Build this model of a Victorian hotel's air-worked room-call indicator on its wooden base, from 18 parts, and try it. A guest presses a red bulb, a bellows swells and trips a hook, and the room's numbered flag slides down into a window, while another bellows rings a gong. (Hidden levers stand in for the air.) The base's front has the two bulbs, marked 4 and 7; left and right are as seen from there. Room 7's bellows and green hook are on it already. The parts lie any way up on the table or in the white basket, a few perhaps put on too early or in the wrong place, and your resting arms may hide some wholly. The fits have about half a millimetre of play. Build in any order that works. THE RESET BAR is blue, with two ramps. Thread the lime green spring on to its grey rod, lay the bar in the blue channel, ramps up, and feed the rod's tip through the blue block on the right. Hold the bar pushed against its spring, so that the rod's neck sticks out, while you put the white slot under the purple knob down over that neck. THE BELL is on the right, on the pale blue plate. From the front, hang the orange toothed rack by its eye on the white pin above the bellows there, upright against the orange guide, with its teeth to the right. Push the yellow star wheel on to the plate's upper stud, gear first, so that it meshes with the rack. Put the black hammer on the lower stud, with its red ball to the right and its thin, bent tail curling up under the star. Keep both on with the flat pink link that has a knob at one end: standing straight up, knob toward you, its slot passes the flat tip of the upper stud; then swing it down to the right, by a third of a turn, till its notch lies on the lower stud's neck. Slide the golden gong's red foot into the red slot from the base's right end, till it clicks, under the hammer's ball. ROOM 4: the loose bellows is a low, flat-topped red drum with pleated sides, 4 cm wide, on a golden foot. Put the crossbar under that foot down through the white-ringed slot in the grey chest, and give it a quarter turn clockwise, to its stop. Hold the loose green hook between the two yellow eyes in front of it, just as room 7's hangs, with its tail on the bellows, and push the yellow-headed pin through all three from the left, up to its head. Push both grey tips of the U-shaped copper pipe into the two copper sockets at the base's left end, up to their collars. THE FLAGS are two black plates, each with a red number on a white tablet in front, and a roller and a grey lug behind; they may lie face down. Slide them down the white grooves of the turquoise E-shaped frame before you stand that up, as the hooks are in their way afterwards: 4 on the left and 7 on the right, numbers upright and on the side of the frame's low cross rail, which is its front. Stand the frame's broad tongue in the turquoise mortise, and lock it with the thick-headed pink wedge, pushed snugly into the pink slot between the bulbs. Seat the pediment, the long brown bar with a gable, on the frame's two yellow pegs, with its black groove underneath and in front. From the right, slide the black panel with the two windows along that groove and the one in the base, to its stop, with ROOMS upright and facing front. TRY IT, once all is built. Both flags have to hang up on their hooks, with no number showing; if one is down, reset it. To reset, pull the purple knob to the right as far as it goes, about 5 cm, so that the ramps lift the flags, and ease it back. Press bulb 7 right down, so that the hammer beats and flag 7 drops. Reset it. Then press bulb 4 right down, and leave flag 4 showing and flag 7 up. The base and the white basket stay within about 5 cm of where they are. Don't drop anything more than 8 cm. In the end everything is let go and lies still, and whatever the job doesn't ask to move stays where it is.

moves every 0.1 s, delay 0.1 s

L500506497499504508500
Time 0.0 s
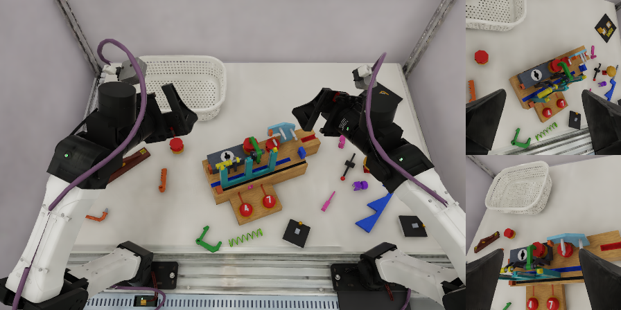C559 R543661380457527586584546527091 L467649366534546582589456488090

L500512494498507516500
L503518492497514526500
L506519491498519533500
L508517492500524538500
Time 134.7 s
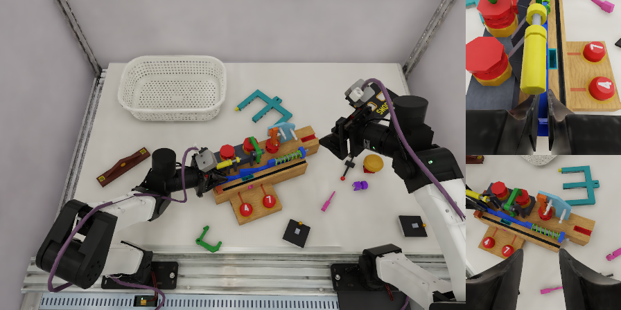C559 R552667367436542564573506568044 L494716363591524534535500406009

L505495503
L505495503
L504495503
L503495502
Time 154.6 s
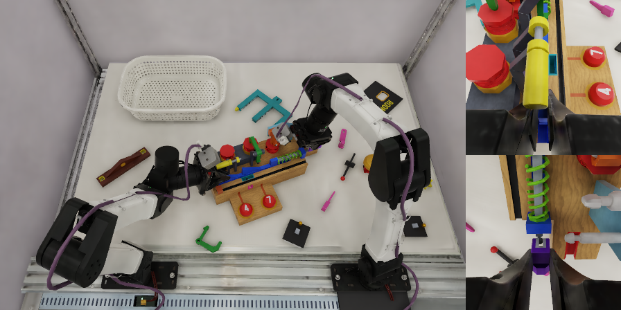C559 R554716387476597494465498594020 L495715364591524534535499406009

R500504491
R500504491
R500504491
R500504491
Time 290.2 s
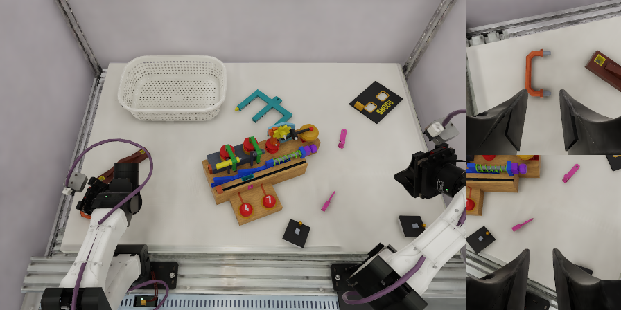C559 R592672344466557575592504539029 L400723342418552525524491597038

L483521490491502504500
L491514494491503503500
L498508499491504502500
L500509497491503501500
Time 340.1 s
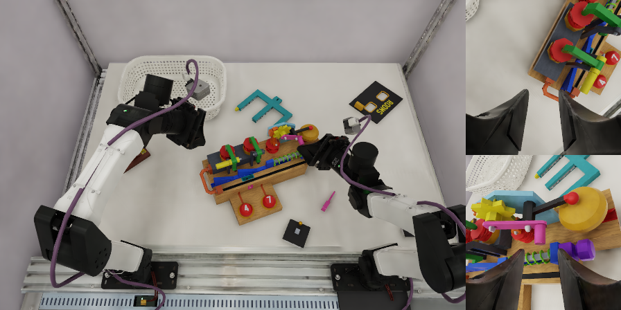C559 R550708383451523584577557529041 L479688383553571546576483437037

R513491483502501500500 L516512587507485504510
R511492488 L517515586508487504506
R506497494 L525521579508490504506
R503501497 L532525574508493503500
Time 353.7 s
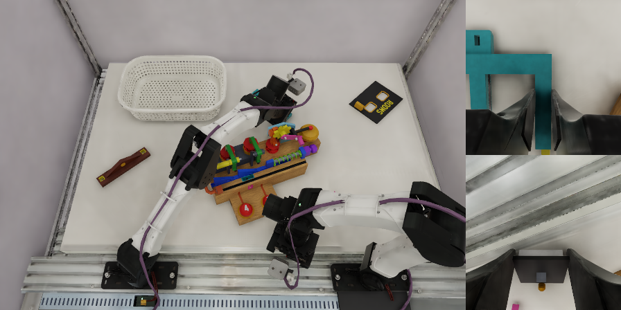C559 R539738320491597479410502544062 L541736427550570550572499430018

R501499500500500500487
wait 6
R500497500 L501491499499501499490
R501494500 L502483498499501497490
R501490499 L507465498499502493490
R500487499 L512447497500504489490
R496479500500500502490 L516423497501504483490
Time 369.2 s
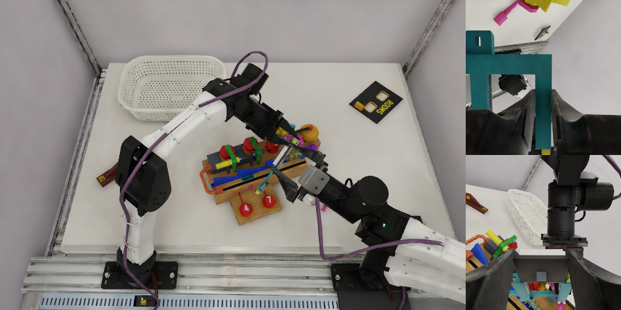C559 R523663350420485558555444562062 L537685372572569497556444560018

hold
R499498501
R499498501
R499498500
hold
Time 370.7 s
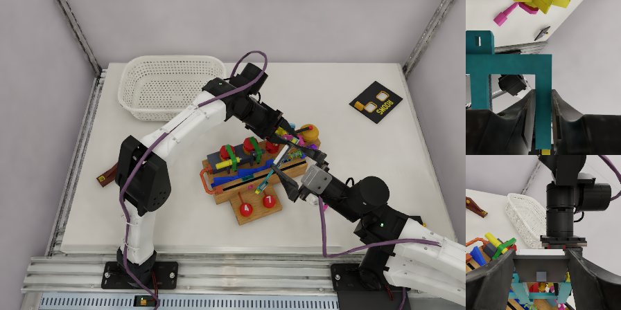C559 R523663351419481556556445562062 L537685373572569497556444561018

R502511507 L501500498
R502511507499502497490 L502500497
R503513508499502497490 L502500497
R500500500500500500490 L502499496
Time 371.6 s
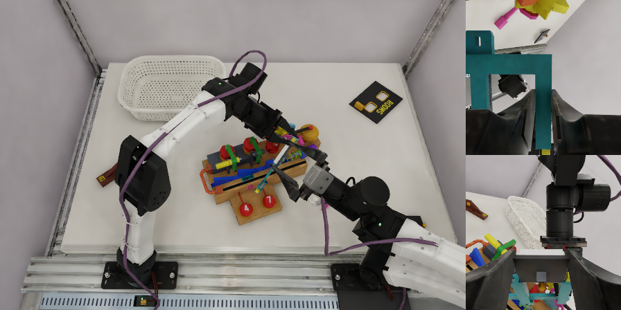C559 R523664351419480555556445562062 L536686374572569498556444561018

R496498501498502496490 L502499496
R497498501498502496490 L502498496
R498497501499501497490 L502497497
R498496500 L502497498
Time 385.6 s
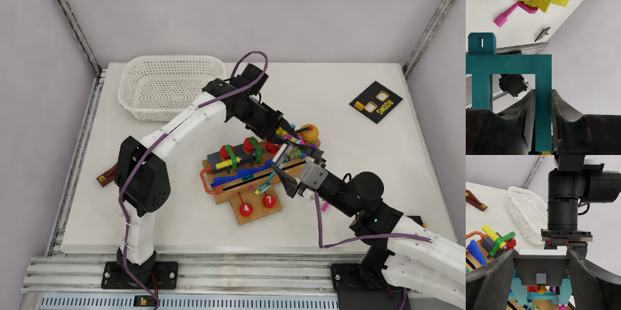C559 R523668355419485556554444563062 L537686372572569498556443560018

R503511503498502497490
R503511503498502497490
R503510503498502497490
R502511504498502497490
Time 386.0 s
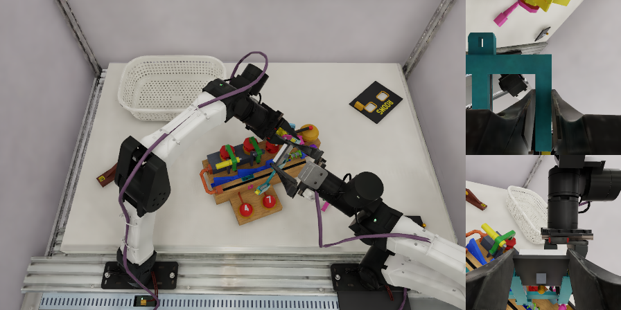C559 R523669355419485556554444563062 L537686372572569498556443560018

R502511504498502497490
R502510503498502497490
R502508502498502497490
R502508502498502497490
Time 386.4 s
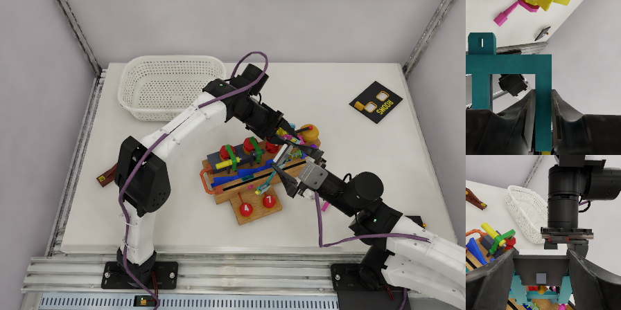C559 R524669355419485557554444563062 L537685372572569497556443560018

R501508502498502497490
R501508502498502497490
R500500500500500500490
R500500500
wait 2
R500500500500500500530
R500500500500500500530
R500498500500500501525
R500496500
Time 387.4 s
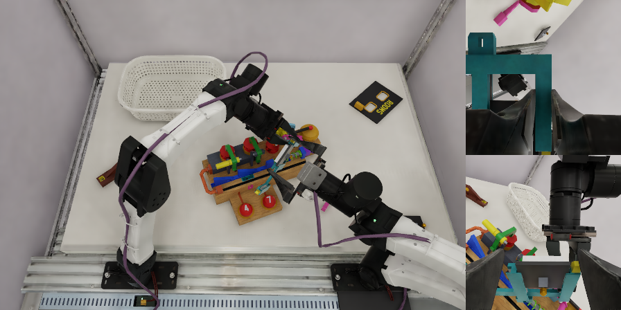C559 R524670355419487557553444563090 L537686372572569497556444561018

R500495500
R500495500
R500496500
R500496500
R500496500
R504498498500500500500
R507500495499500499500
R514502490497499498500
R519503484496499496500
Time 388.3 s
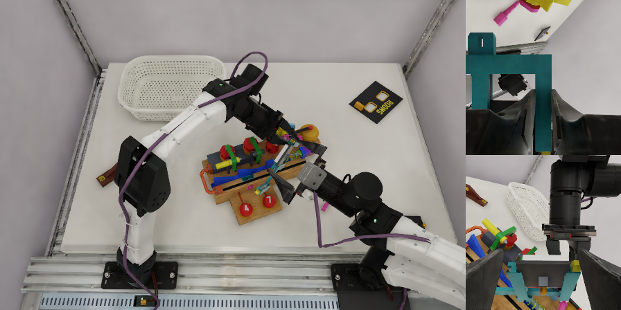C559 R525671355419488558554444563090 L537685372573569497556444560018

R527493481497498499500
R531484479498497501500
R546483503498511507500 L500501502
R557482522499524511500
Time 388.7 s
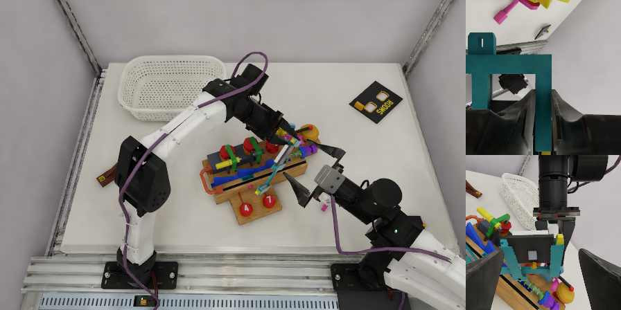C559 R538669353425488565560446559090 L537685372573569496556443560018

R558492536497534515500 L500501502
R555508543493539517500
R550519539492541520500
R548521536493542523500
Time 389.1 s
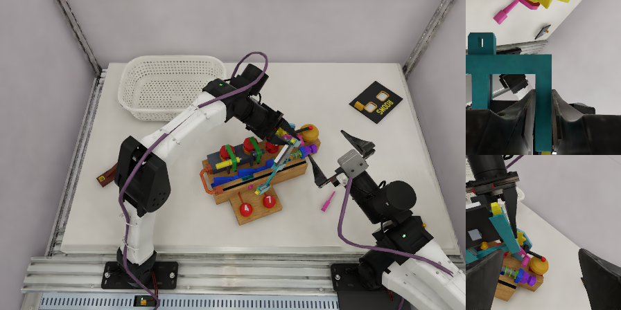C559 R554673365456487589584458535090 L537685372573569496556443560018

R547518527495543526500
R546513519498542530500
R544510512501542533500
R542511508503541536500
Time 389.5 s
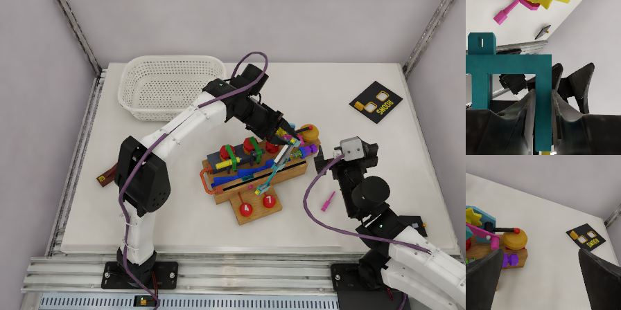C559 R568686373501496600597476498090 L537685372573569497556444560018

R539514505505540537500
R538517503507539537500
R538522503508539536500
R538524503509539535500
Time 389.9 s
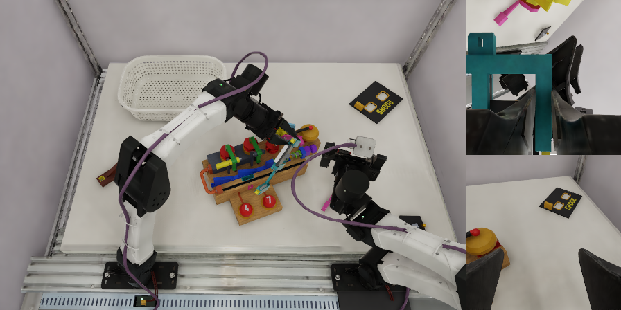C559 R579697374541504591591500459090 L537686372572569497556444560018

R545532500505539532500
R549538497500538530500
R552541480492535527500
R552545464484532526500
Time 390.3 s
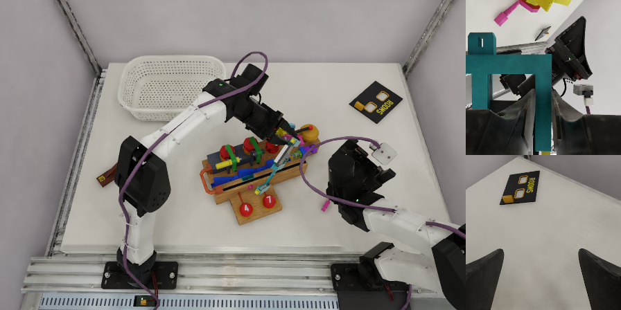C559 R596708374572518567563522426090 L537686372572569497556444560018

R544541443478529525500
R536538430475527527500
R523531421474524527500
R515524416475524527500
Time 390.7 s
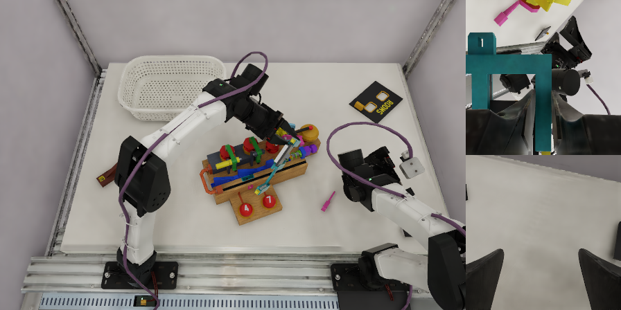C559 R611719357582544536533516407090 L537686372572569497556444560018

R508518426479520524500
R504515438483517521500
R504516454488513516500
R505518464491509512500
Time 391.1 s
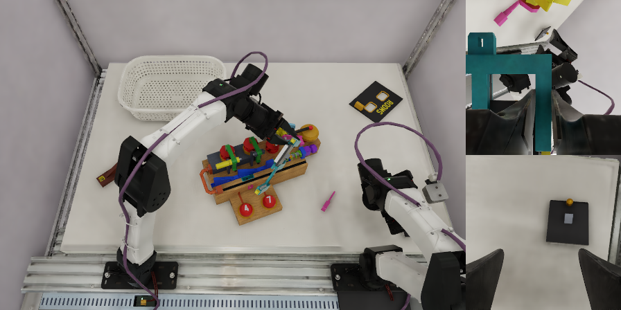C559 R616724338578561511510505401090 L537686372572569497556443560018

R501516475493504508500
R497511484494500507500
R494504495497498506500
R494502498498498505500
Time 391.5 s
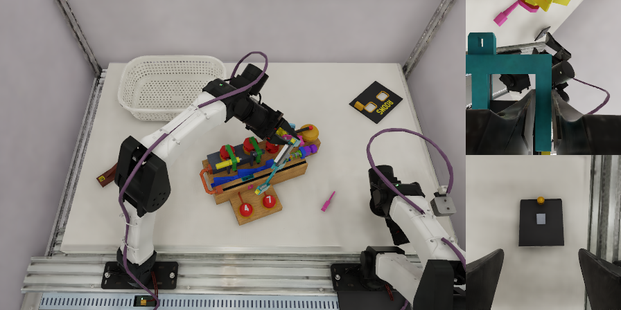C559 R617727333576564504504501400090 L537686372572569497556443560018

R494502498498498505500
R494502498498498504500
R495501498498498504500
R497500498498499503500
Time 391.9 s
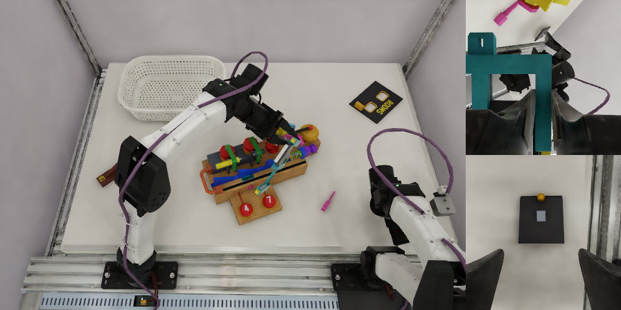C559 R616728333575566505505501400090 L537686372572569497556443560018

R498500499
hold
hold
R501498501
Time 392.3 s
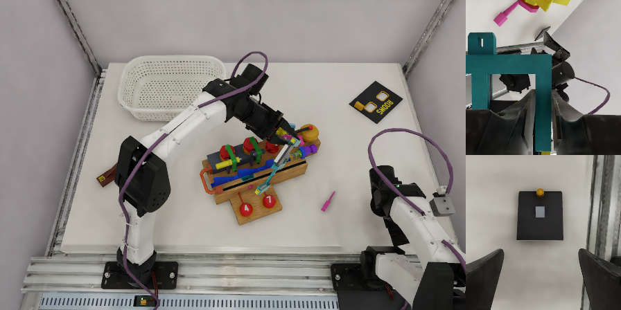C559 R616728332573568505506500400090 L537686372572569497556443560018

R501498501
R501498502
R501498502
R501498502
R501498502
R500498502
R500498502
hold
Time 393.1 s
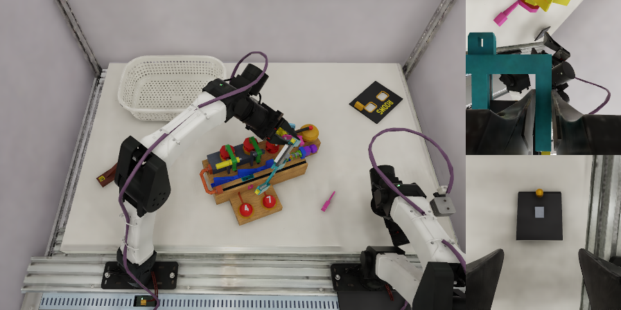C559 R616728332573568504506500400090 L537686372572569497556443560018

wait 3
R505507506502499499500
R510513511503497500500
R514519509502498500500
R514525502
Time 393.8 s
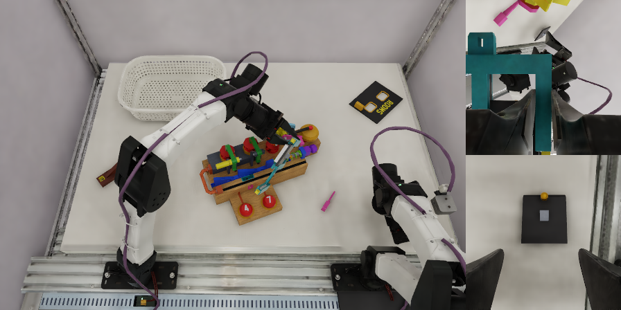C559 R619728334574567505505502400090 L537685372572569497556443560018

R510527497498498502500
R507525495498499502500
R504519498
R500515499
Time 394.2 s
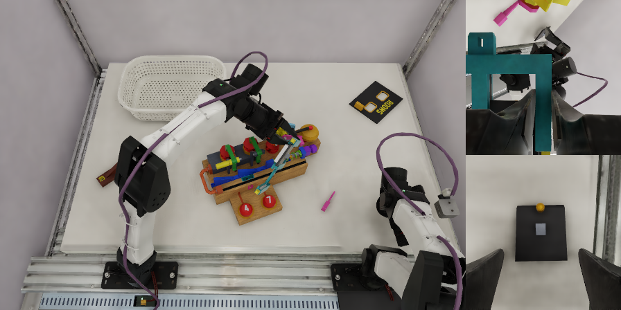C559 R622734333574567503504500400090 L537685372572569497556443560018

R498511499
R498510497
R498510496
R498511496
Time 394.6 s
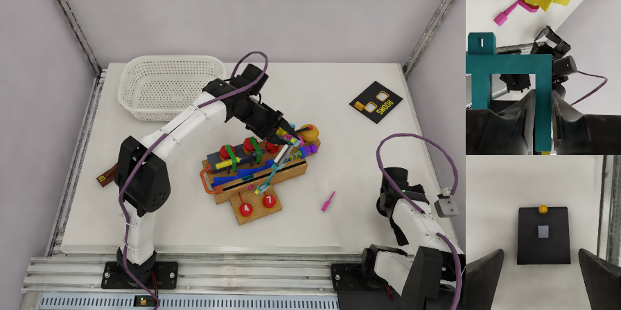C559 R622734334574567504505500400090 L537685372572569497556443560018

R498509496
R499505499500499501460
R499501500500500501460
R500500500500500500470
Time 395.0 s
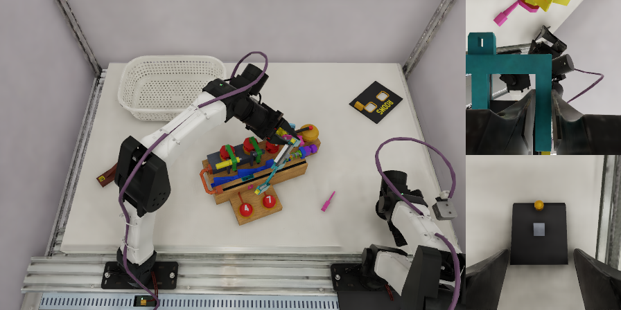C559 R621737333573569504506500400062 L537685372572569497556443560018

R500499500500500500487
R500499500500500500487
R500499500500500500487
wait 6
L493487502501497498490
L487474505503494497490
L473454504508490495490
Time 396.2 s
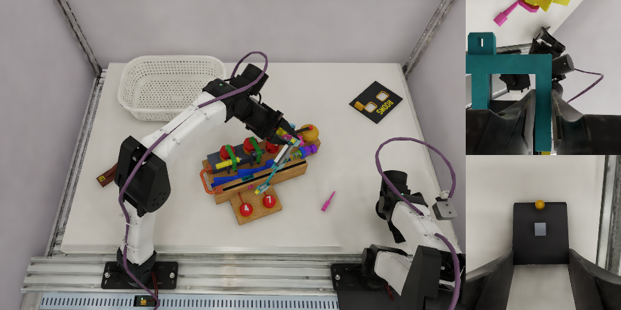C559 R621737333573569504506500400062 L537685372572569497556444561018

L461434501514488494490
L442428489525487500490
L430433478534488507490
L426470465537494521490
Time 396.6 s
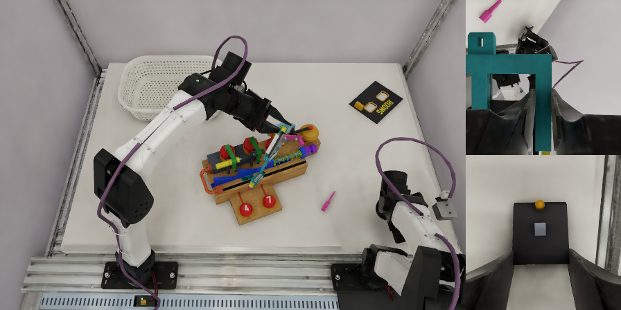C559 R621737333573569504506500400062 L525664371576563519545429554018

L427503461539500532490
L435536466535507543490
L440554473532512550490
L442558483530516553490
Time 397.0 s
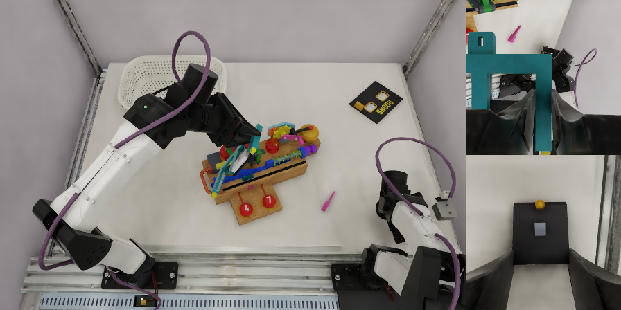C559 R621737333572569504506500400062 L507661357560569541566428524018

L441556488529519554490
L440547491527522554490
L440539493526524554490
L441532497524526554490
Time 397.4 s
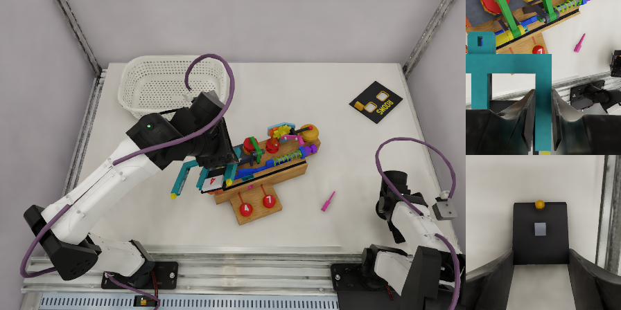C559 R621737333572569504506500400062 L495675352537580548592462492018

L441528499523527554490
L442522501521529555490
L444516503520529555490
L448509505518530555490
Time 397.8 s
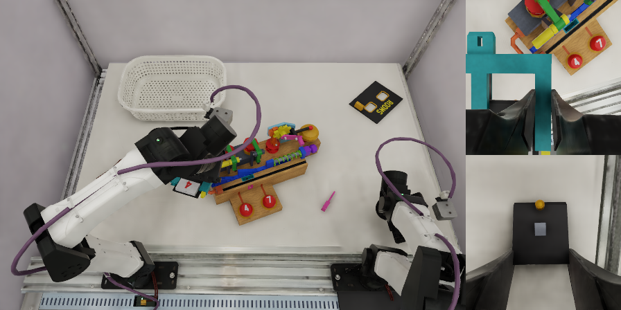C559 R621737333572569504506500400062 L484682350517581556592508460018

L450505507517531556490
L454500509515531557490
L458497510514532558490
L464492511513532558490
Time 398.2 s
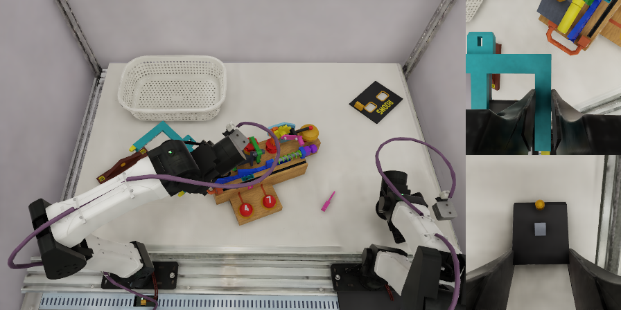C559 R621737333572569504506500400062 L476684350502577563563548439018

L470491511512532559490
L477490512511532560490
L482488512510532561490
R500499499 L489487511510532561490
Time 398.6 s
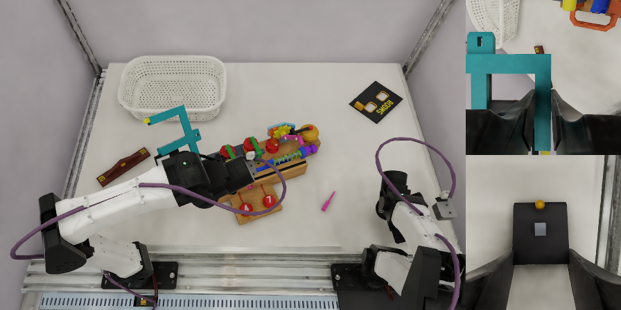C559 R621737333572569504506500400062 L474683351492571570513571430018

R500498498499500500490 L494485510509532561490
R499495497498500501490 L501486508508532561490
R499492497496500501490 L507486507508532561490
R493481497494497504490 L513489505507531562490
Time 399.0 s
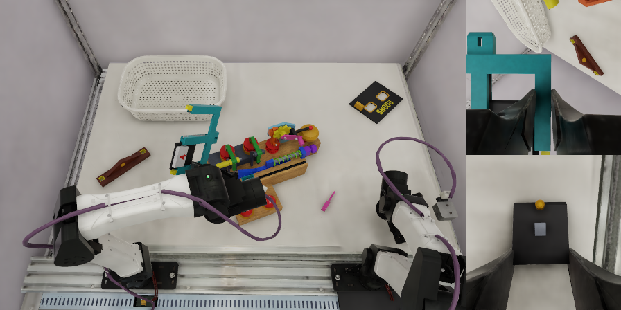C559 R621735332572569503506498400062 L478682352486563577459567438018

R488473496492494507490 L517490503506531562490
R472459498491485515490 L523494500506531563490
R458451498489477521490 L526496497505531562490
R439446498488467528490 L530501493505531562490
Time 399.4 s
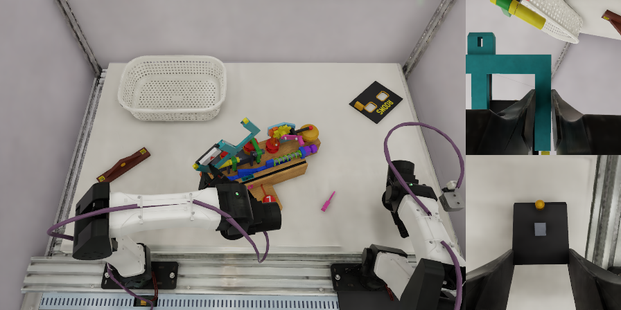C559 R618722335566574508514497401062 L487685350482555582417536457018

R427447495486460532490 L533504491505531562490
R419454488484455534490 L533507489505529558490
R415459482483453534490 L532509487505527555490
R414464478483451534490 L527506488506523546490
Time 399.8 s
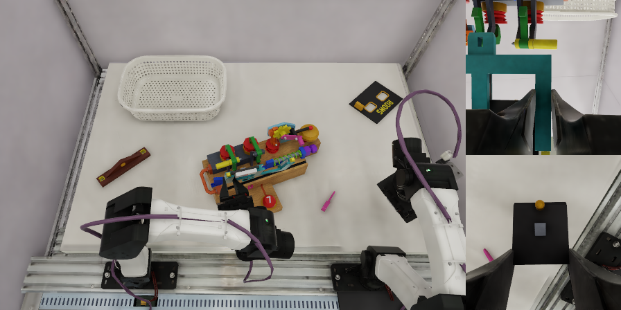C559 R598702338538589526553502415062 L498692345480548585402491483018

R415465477484451534490 L523504489506519540490
R417466476485451534490 L516497494507515531490
R417465476486451535490 L512492497507513526490
R418467475487451535490 L508490499507511522490
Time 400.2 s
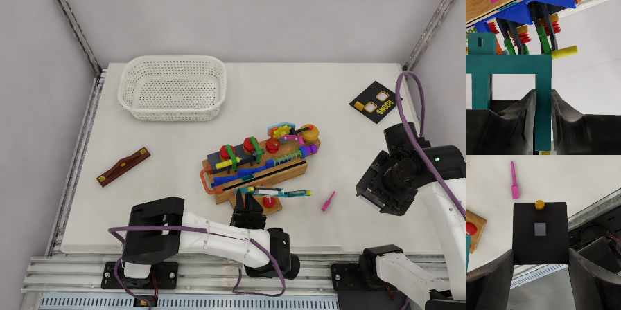C559 R575690334498597524584515448062 L504698341480544587406467496018

R419468476488451535490 L507489499507510520490
R427475477490456532490 L506489499508509518490
R434480480492461530490 L505489500508508517490
R448492484492471523490 L503487501508507515490
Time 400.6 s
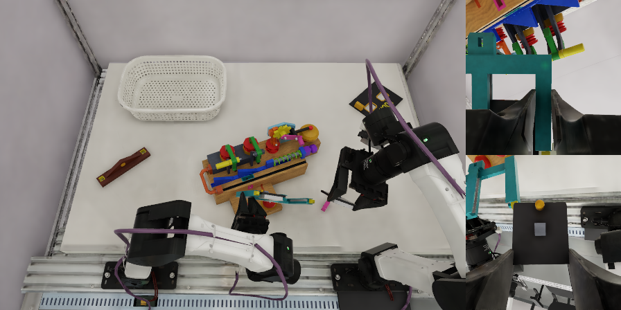C559 R555682329465594506592535484062 L505699339481543588408460499018

R458499490493478518490 L502486503508507513490
R470500496496486513490 L502485503508507512490
R479500498497492510490 L502485503508507512490
R485500498498495508490 L501485503508506512490
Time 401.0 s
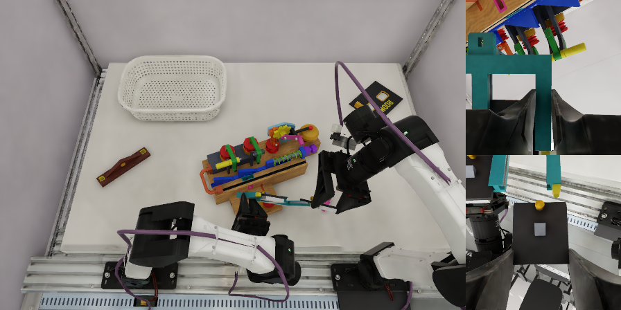C559 R548682327456590496590544497062 L506699339480543588409458500018

R488500497498496507490 L501485503508506511490
R489501497498496506490 L501486503507506511490
R489501497498497506490 L501489503506505509490
R491501497498497505490 L500492502504503506490
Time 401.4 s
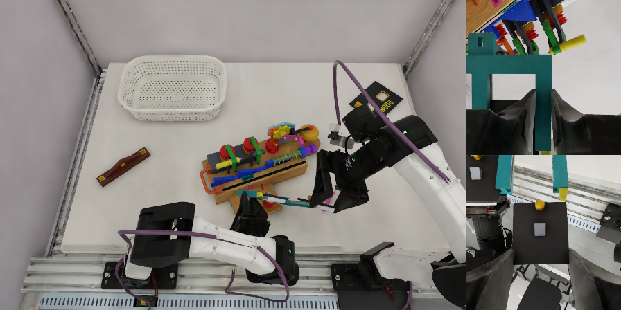C559 R547681327453588496588547498062 L506697340481537591412453502018

R494502497497498503490 L500495501502502504490
R497502498
R498502499
R500502500
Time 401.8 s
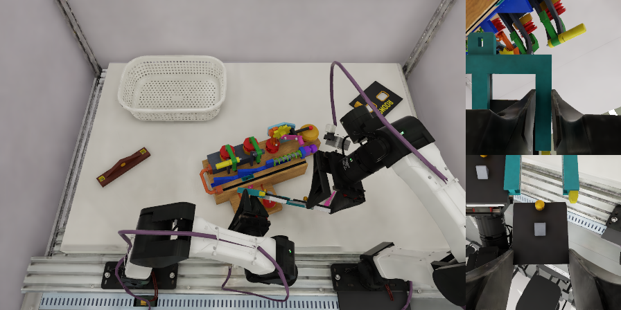C559 R545681327450586494587550499062 L506695340482535592414450502018

L498501500
L498501500
L499501500
L499501500
L498501500
hold
L499501500
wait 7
R498503501
R496506503500501500490
R496509503499501500490
